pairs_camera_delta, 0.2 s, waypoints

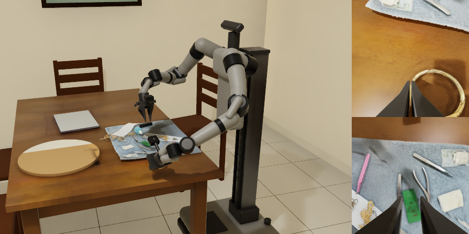R -143 11 1904, 17 97 -14, -94 12 -33, 22. L -106 217 1700, -39 38 84, 86 -16 48, 2. Camera 819, 0 -94 -34

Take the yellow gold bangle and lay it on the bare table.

R: position x=+0 y=+0 z=+0 grip=+1 | L: position x=+1 y=+14 z=+9 rotation rx=+0.2 ry=+0.5 rz=+0.0 grip=-2
